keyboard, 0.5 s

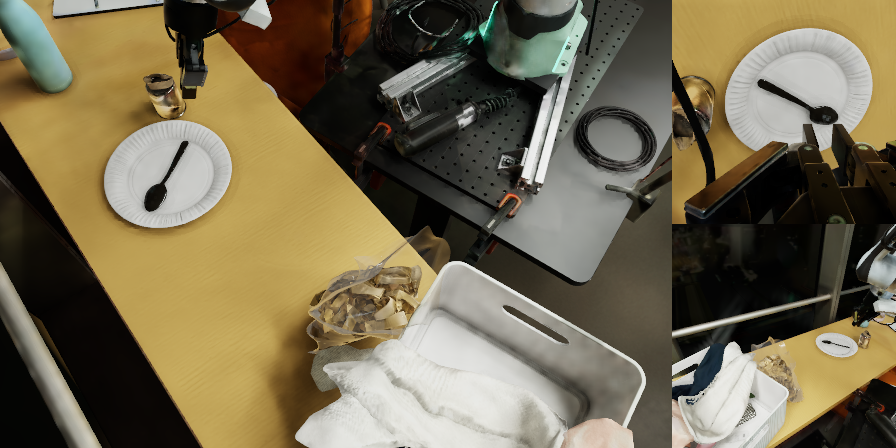R -235 737 623, -21 95 -24, 28 -17 -94, 18. Camera 919, 0 89 46, 100 0 0

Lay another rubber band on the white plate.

> d45 r18 s55 q1 x1
